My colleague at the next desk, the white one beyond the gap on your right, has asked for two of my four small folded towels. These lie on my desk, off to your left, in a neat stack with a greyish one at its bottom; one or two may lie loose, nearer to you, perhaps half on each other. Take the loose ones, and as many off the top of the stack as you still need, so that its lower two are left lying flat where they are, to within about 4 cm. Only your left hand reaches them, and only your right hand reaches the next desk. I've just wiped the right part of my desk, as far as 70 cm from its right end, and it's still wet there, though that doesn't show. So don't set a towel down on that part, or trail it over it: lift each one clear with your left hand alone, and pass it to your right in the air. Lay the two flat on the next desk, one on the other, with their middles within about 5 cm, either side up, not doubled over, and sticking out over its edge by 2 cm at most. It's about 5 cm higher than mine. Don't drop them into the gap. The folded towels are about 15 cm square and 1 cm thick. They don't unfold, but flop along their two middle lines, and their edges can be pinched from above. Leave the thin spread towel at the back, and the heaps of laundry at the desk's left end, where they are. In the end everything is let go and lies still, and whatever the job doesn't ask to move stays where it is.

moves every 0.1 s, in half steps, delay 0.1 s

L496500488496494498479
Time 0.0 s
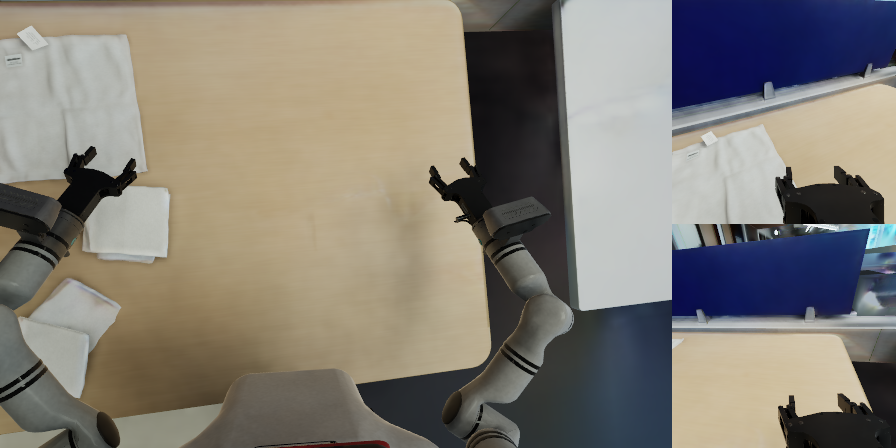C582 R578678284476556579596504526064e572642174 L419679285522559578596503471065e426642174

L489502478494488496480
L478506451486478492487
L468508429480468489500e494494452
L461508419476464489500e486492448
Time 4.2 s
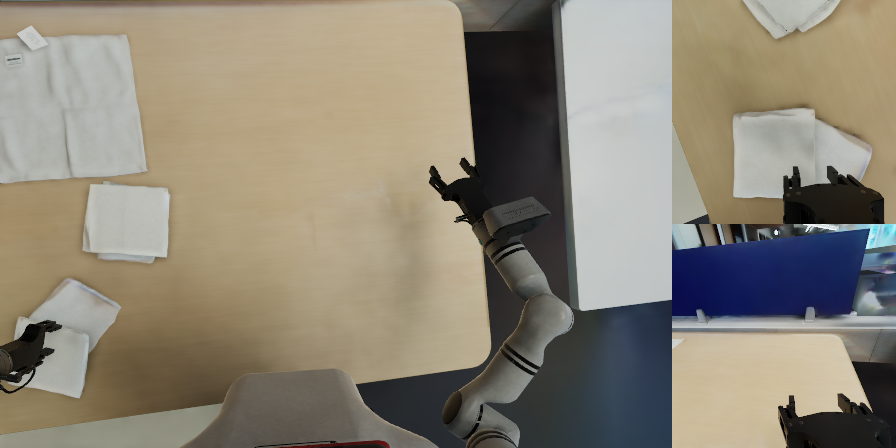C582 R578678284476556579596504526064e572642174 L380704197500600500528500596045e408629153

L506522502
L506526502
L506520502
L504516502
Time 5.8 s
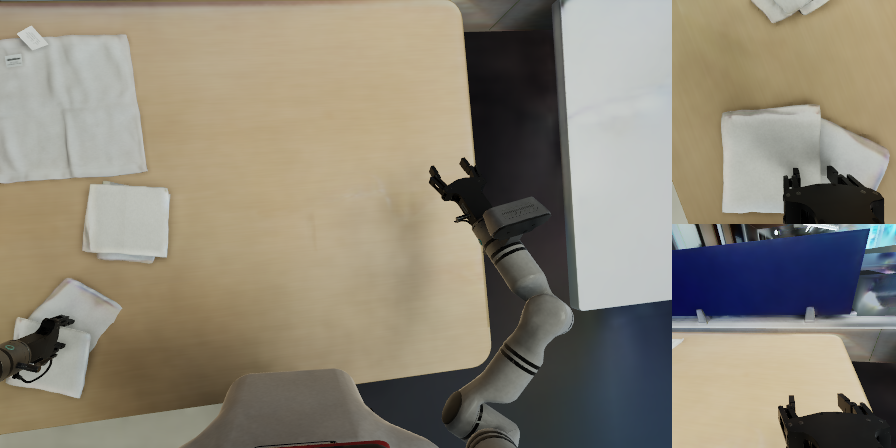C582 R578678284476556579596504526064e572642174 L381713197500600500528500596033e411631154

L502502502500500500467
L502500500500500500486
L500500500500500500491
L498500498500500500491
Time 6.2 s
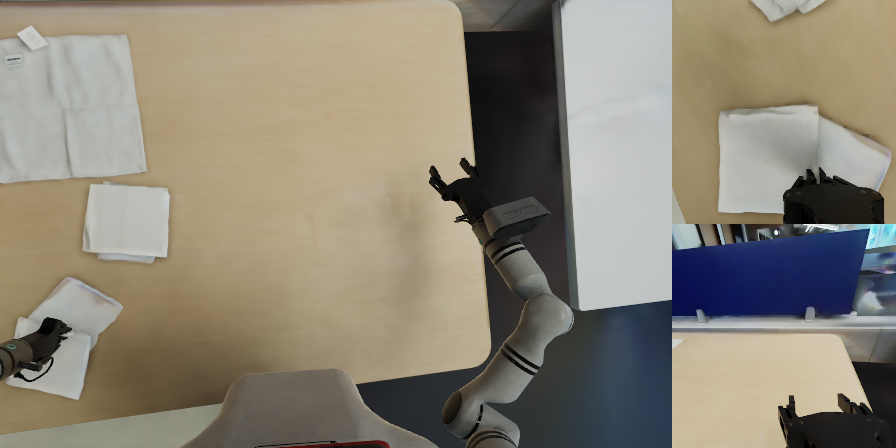C582 R578678284476556579596504526064e572642174 L382713198500600500528500596009e411631154

L498500498500500500491
hold
hold
hold
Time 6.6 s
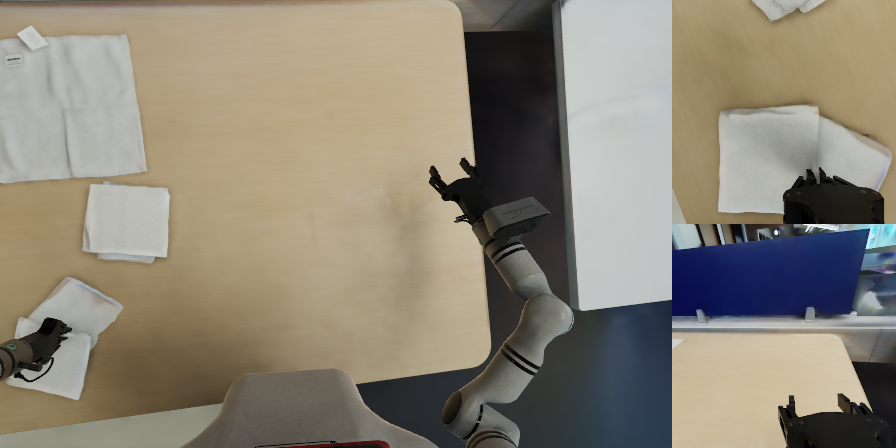C582 R578678284476556579596504526064e572642174 L382713198501600500528500596009e410631154

hold
L498482498
L498466496
L498430492
Re529492483 L498400488
Re535490479 L494384486
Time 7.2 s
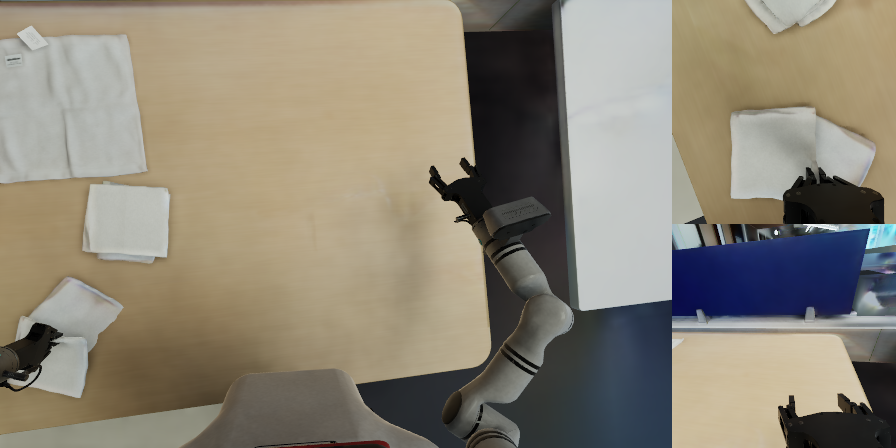C582 R577678284475556579596505526064e573642173 L381699197501600501528499596009e407627153

R510500498 L496380486
R494500496 L498384490
R482498495498496502500 L502388492
R472492489496494504500e535488483 L516404503498506500491e448440506
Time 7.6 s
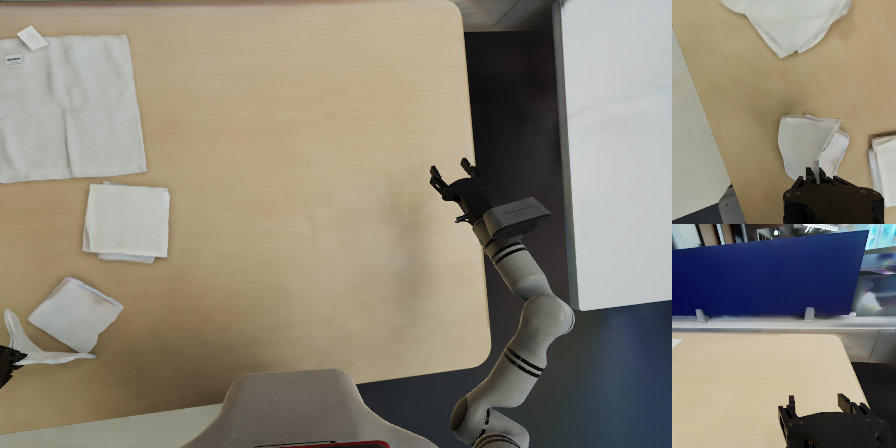C582 R578678283476556579596504527064e576641171 L381675194501600501527499596009e398619153

R463488485496492506500e541484479 L529418515498508502491e450440512
R459488479496490504500 L545438525498510502491
R451488476492490506500 L557456536500510500491
R443488474492488506500 L576476550500514500491
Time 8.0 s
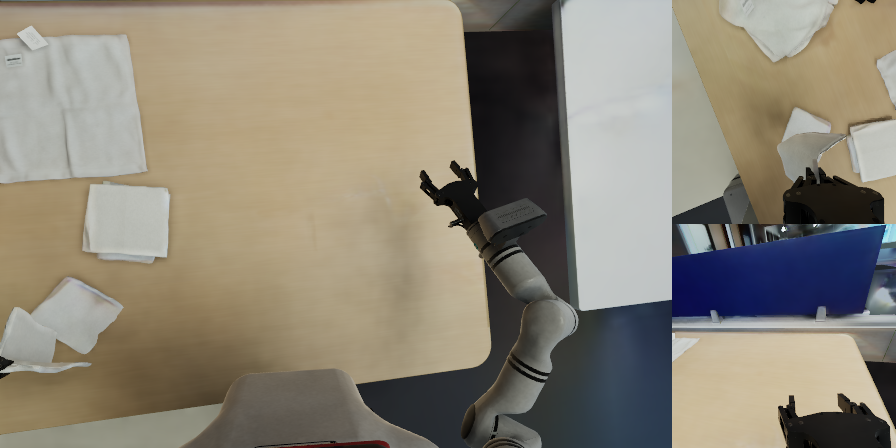C582 R569675280468558575594510532064e580640169 L391662200501600500530499595009e389610159

R445488476494486506500e530486489 L586488557498516500491e470474575
R443488476492486508500e534486491 L590492563500518500491e475476593
R449488474492488506500 L590492565500516502491
R443488472492488506500 L592494567502516502491
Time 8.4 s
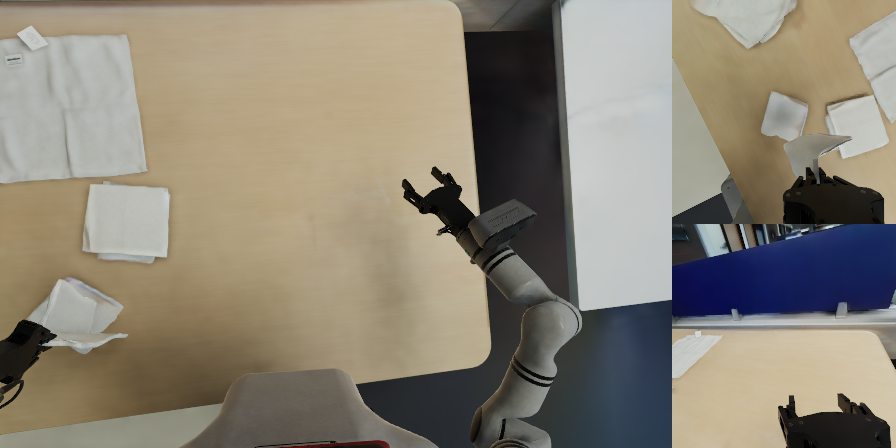C582 R559671276460559570591514540064e582639169 L409660211501600498538501593009e385606177

R439488472492488508500 L594494569502518500491e508472624
R441488474492486508500 L596496567502518500491e518462621
R439488472492486508500e526488503 L592494569502516502491
R439486472492486508500e524488503 L594494571502516500491
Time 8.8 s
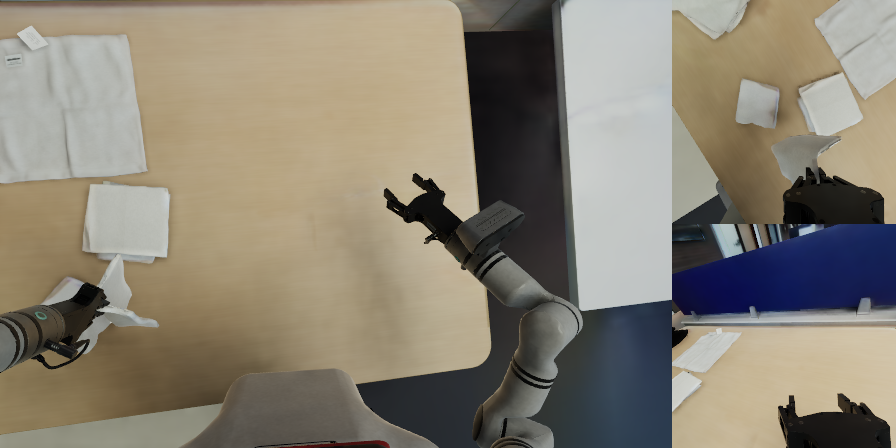C582 R548668271451560563586521547064e583638171 L428660224500600498547502588009e390601202

R443488472492488506500 L600494571504516500491e562472608
R441488470490488508500 L600496567504514500491e565462596
R439490470490486508500 L598494569504514500491
R439488470492486508500 L600494567502514500491
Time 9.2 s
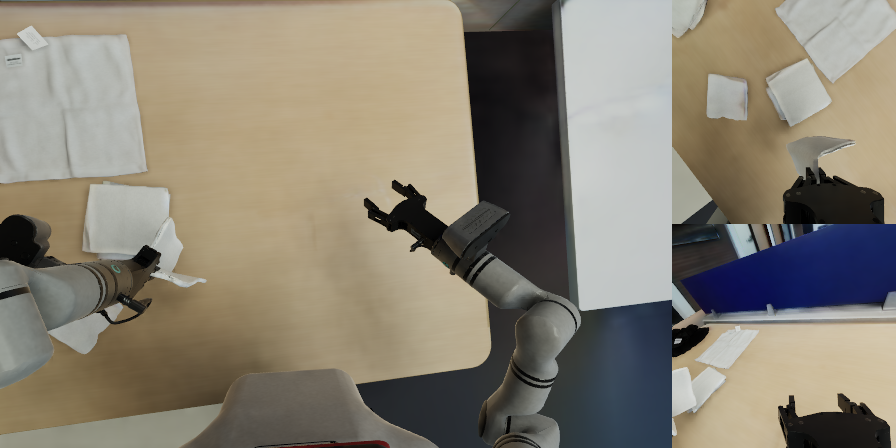C582 R537664267443561556581527553064e585638174 L448659238500600499555501584009e404597222

R439488468492486508500 L602496563502516500491
R439490468490486508500 L602496563502514500491e588466555
R439488468490488508500 L600496563502514500491e590464547
R439488468490488508500 L598494563502514498491
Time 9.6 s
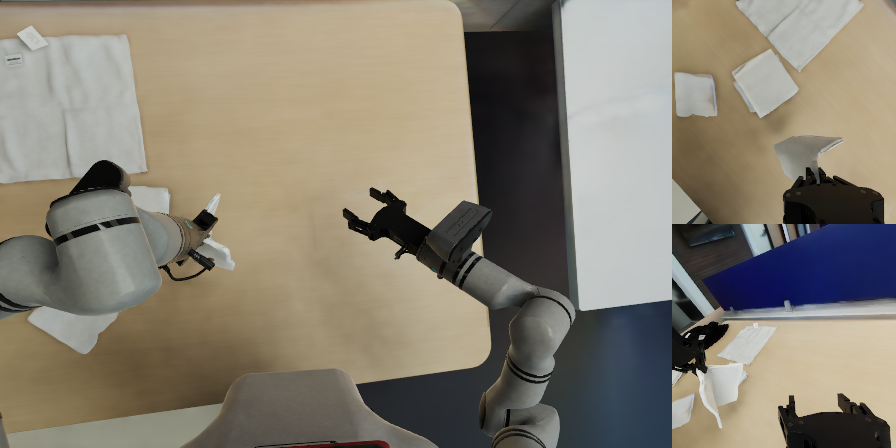C582 R527661262436560548575533558064e585638177 L468659252500600500562500578009e422592234

R439488468490486508500 L598498559500514500491
R443490468492486508500 L588498551500512500491
R445490470492488506500 L579496543502510500491
R455494473490492506500e516490513 L559498534502508502491
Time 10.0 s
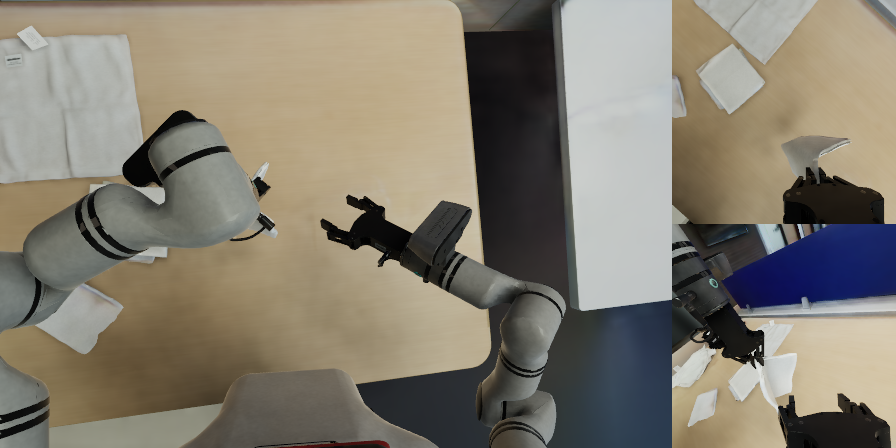C582 R516658258430559540568538562064e584638181 L485658263501600499568500573009e440588238

R463496477494492504500e518490509 L549498526502506500491
R477502481494494502500 L533500517
R481504483494496502500 L520500511500504502491
R489506484494498502500 L508500506
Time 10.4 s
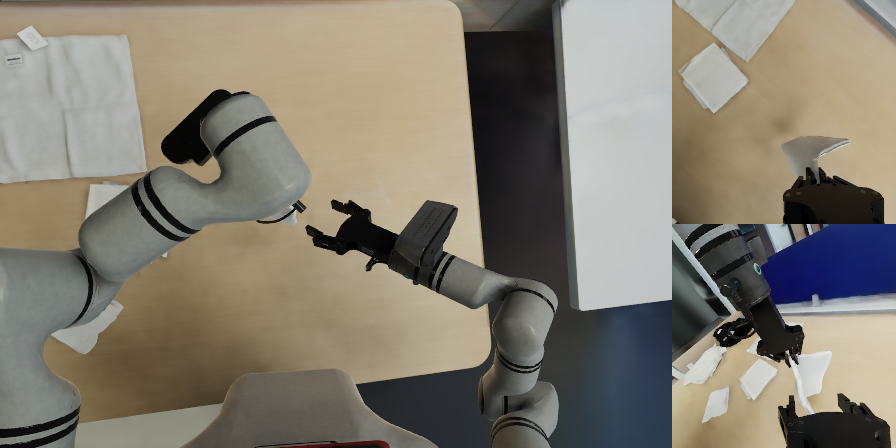C582 R512656256428558537565540564064e584637184 L492658267500600499571500571009e449585239

R494508486 L504500500
R494508488
R494508488
R494508488
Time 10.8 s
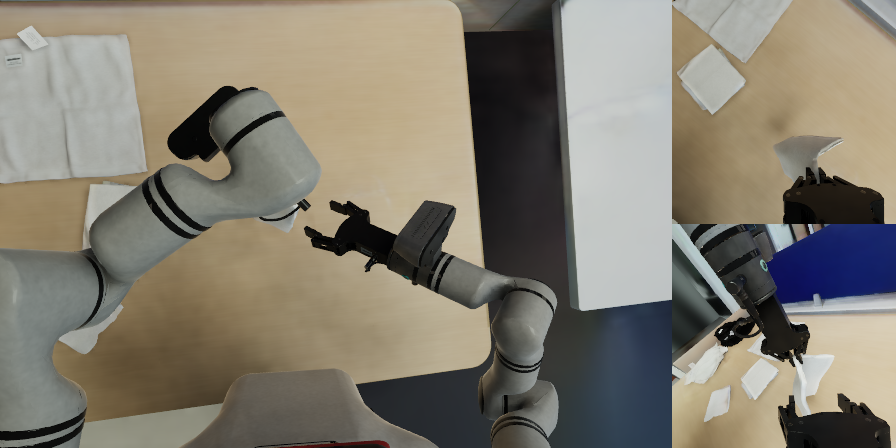C582 R511656256427558536565541565064e585637184 L493658268500600500571500570009e451584238

R498506492
R500504494
hold
hold
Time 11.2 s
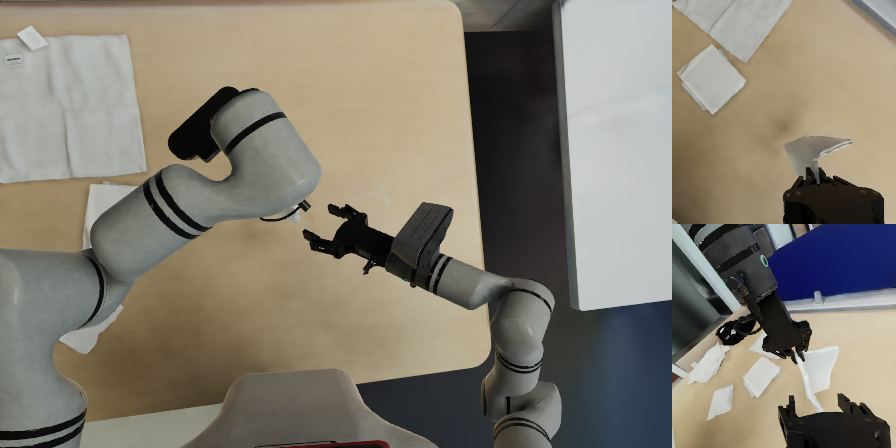C582 R511657255427559535565542564064e585637184 L493658267500600500571500570009e451584238

hold
hold
hold
hold
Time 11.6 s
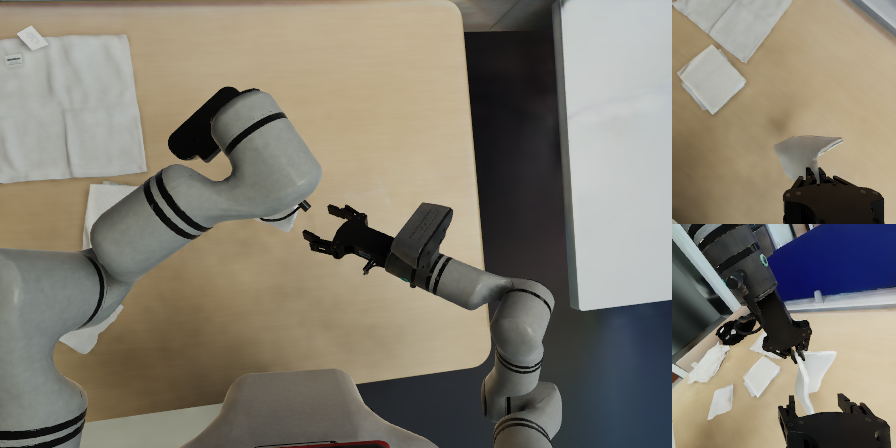C582 R511657255427559535565542564064e586637183 L493658267500600500571500570009e451584238

hold
hold
hold
hold
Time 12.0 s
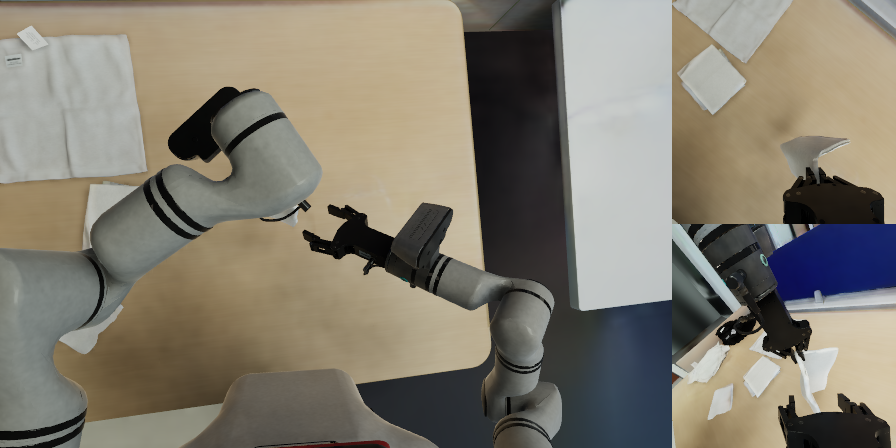C582 R511657255427559535565542564064e586637183 L493658267500600500571500570009e451584238

hold
hold
hold
hold
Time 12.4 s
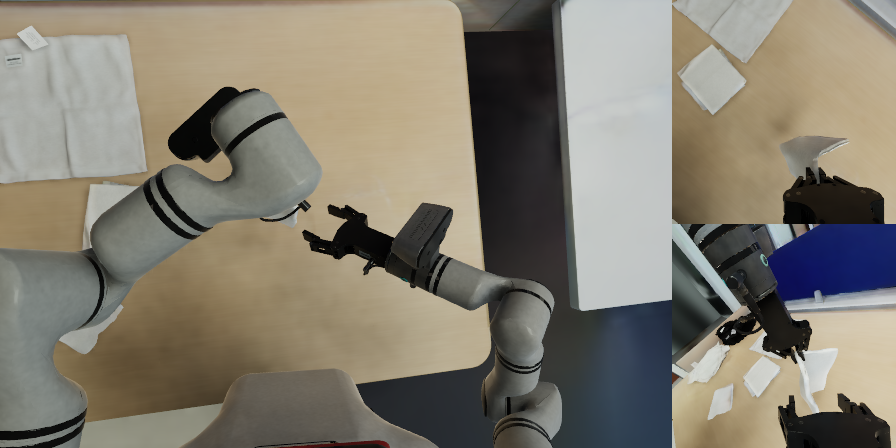C582 R511657255427559535565542564064e586637183 L493658267500600500571500570009e451584238

hold
hold
R484510509
R470522515
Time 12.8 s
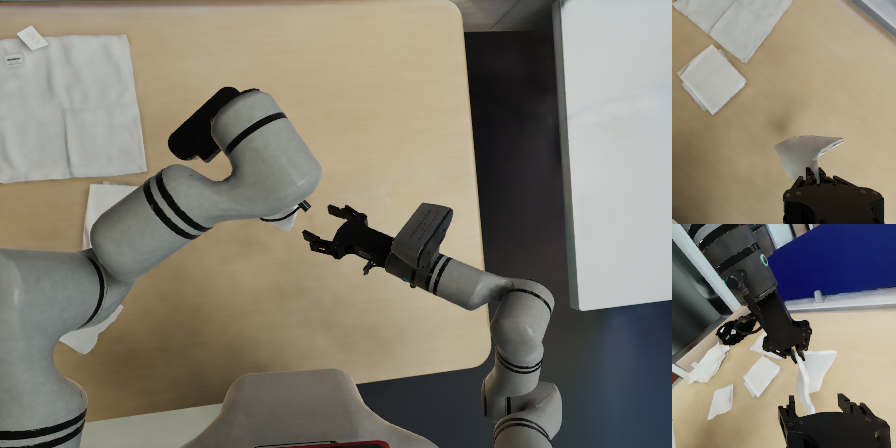C582 R510658255427559535565542564064e584637184 L493658267500600500571500570009e451584238

R455536522
R443542526
R455530520e489502516
R470518515e509494516
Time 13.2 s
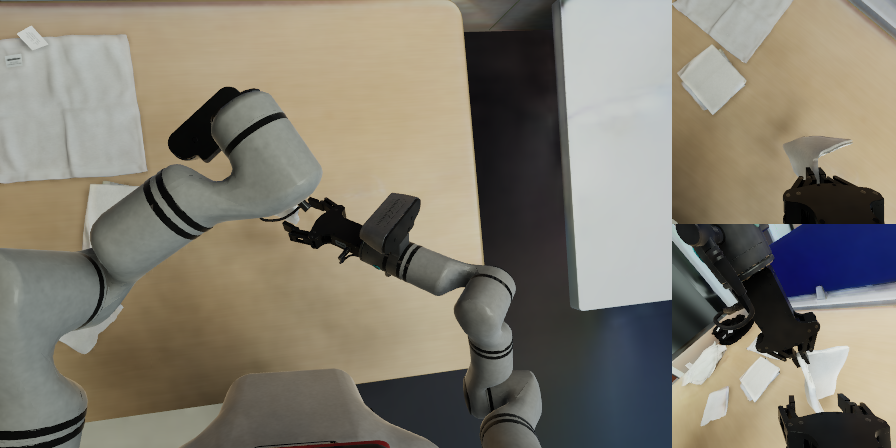C582 R500665259427558535564543564064e580639186 L493658267500600500571500570009e451584238

R492510510502500500460
R500504504500500500460
R502502502500500500460
R502502502500500498468
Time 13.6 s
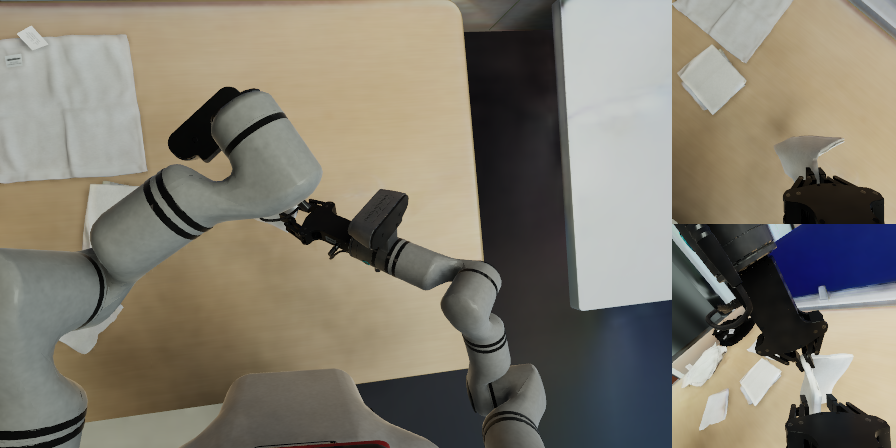C582 R499666260427558535564542564021e580638187 L493658267500600500571500570009e451585238

R500500502500500498480
R500500500500500500492
R500500500500500500492
R502500500500500500492
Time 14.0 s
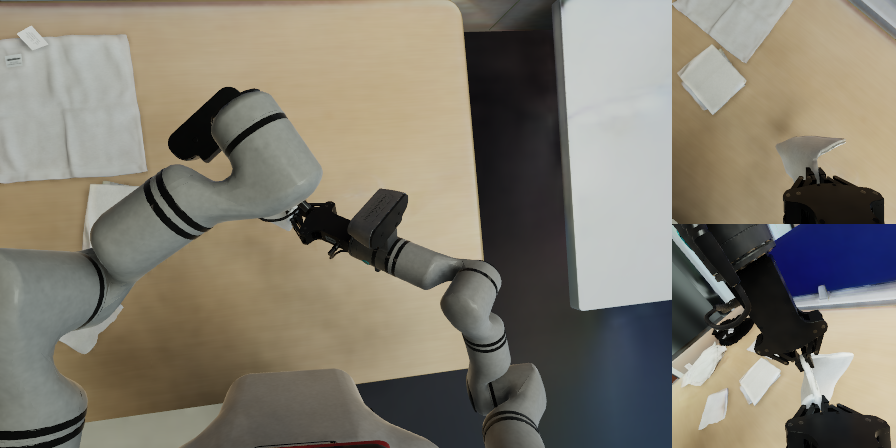C582 R499666260427558535564542564009e580638187 L493658267500600500571500570009e451585238

hold
hold
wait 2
L500500502500500500536
L500500502500500500536
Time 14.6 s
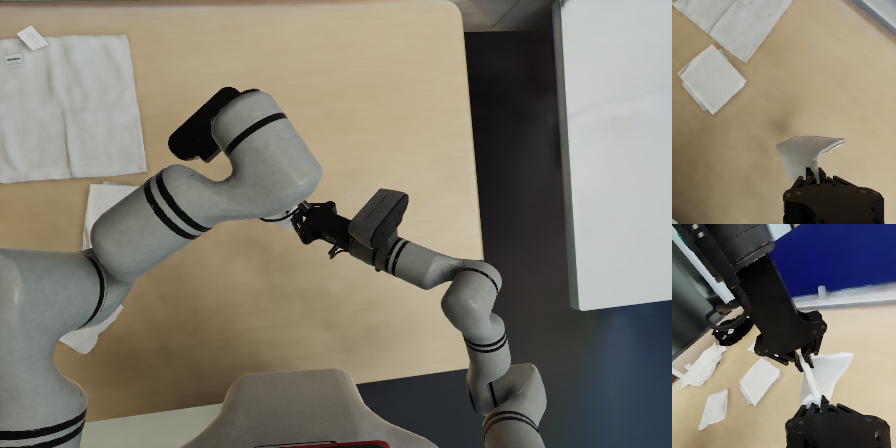C582 R499666260427558535564542564009e580638187 L493658267500600500571500570015e451584238

L500500500500500500529
L502500500500500500510
hold
hold
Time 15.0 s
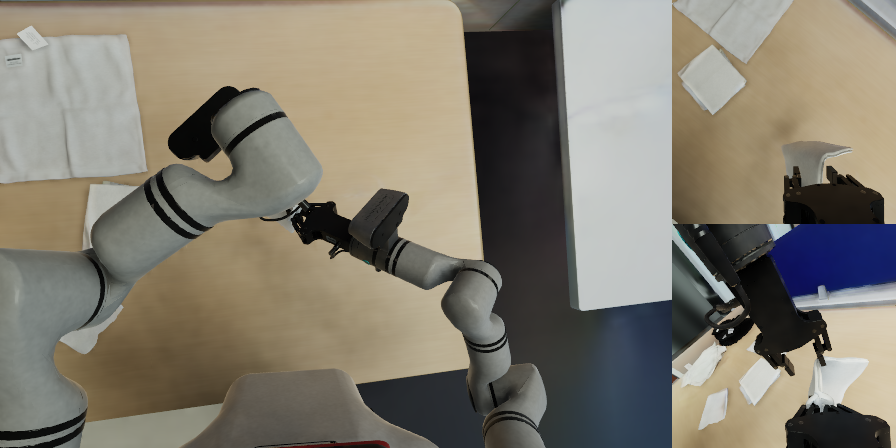C582 R499666260427558535564542564009e580638187 L493658268500600500571500570043e451584238

hold
hold
R510500502500504500492 L492498500
R520498501500506500492 L482494501
